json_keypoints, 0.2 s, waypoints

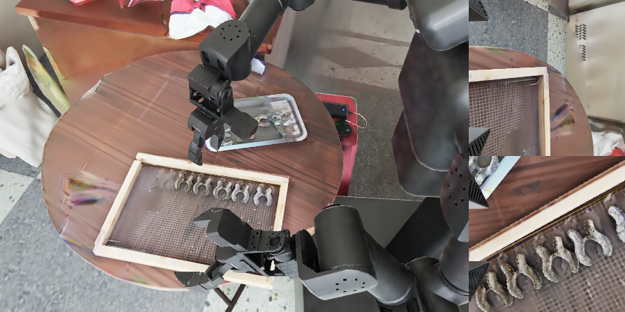R 474 -81 63, 8 -6 -99, 56 83 0, 61. L 480 222 133, 80 -14 -59, -17 -99 2, 108. Camera 347 520 846, 5 -61 -79, -100 -8 0
{"right": {"points": [463.9, -74.4, 182.4, 451.6, -115.0, 63.1, 496.6, -47.6, 63.0]}, "left": {"points": [384.0, 239.3, 202.9, 469.1, 159.0, 133.7, 490.4, 285.0, 131.6]}}

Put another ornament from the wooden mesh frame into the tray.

{"right": {"points": [499.8, -42.3, 179.5, 491.0, -83.0, 60.0, 526.4, -11.1, 59.8]}}
